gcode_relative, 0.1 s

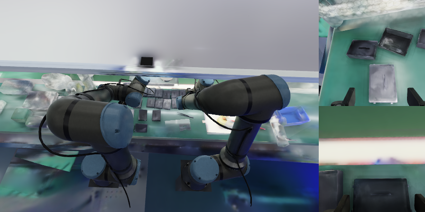R 543 -285 20, 34 0 -94, 0 -100 0, 87. L 374 225 82, -14 58 -80, 98 0 -18, 75. Camera -135 -45 1023, 49 1 -87, 4 -100 1

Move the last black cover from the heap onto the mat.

T1 G91 G1 X-1.0 Y0.1 Z5.6 A0.0 B0.0 C0.0 S87.6
T2 G91 G1 X0.0 Y0.0 Z0.0 A0.0 B0.0 C0.0 S74.3
